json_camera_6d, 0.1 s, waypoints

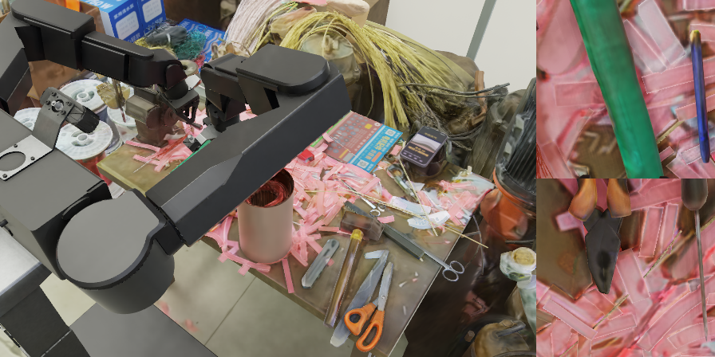R -89 -55 1089, -1 67 74, -63 -57 52, 56. L -204 -158 1206, 17 57 80, 61 58 -54, 24. Camera 930, 0 -68 -73
{"right": {"position": [-0.089, -0.055, 1.089], "rotation": [-0.773, 0.467, -0.430, -0.634, -0.575, 0.517], "gripper": 0.056}, "left": {"position": [-0.204, -0.158, 1.206], "rotation": [0.772, -0.583, 0.254, 0.613, 0.576, -0.540], "gripper": 0.024}}

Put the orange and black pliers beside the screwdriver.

{"right": {"position": [-0.092, -0.051, 1.092], "rotation": [-0.767, 0.469, -0.438, -0.642, -0.562, 0.522], "gripper": 0.057}, "left": {"position": [-0.203, -0.159, 1.206], "rotation": [0.769, -0.585, 0.258, 0.617, 0.573, -0.540], "gripper": 0.025}}
